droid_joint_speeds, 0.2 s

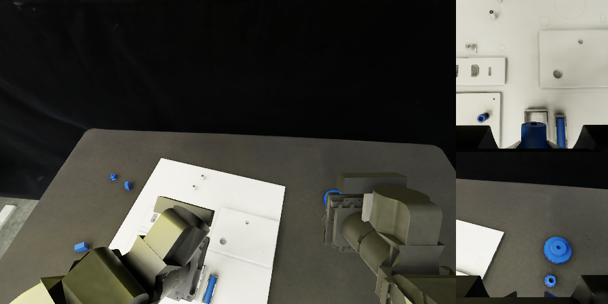R joints 5 88 52 -4 0 -1, 402 -214 94, 77 7 -64, 10 -100 1, 35. L joints -34 89 61 -37 -10 -21, 278 82 76, 44 -8 -89, -19 -98 -1, 29. Camera 198 -25 569, 62 9 -78, 10 -99 -3

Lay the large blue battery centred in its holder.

[-0.18, 0.16, -0.19, 0.42, -0.01, -0.03, 0.53, 0.00, 0.02, -0.09, 0.12, 0.00, 0.01, 1.00]
